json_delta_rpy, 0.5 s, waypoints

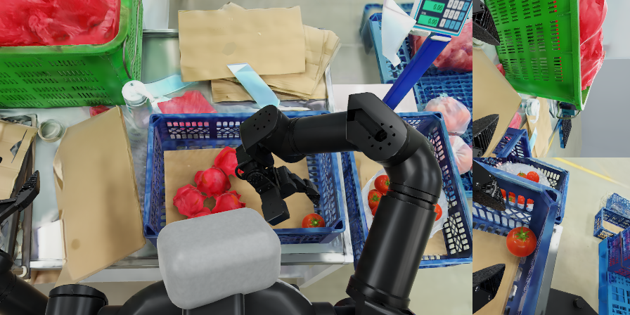R 294 -208 355, -22 -54 -81, -31 83 -47, 75. L 377 455 509, 90 -34 -26, -35 -94 1, 92. Camera 12 -26 1397, 38 -1 -92, -2 -100 1

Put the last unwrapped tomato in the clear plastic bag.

{"right": {"position": {"x": -1.0, "y": 5.9, "z": -9.9}, "rotation": {"roll": -0.2, "pitch": 0.0, "yaw": -0.2}, "grip": 0.80}}
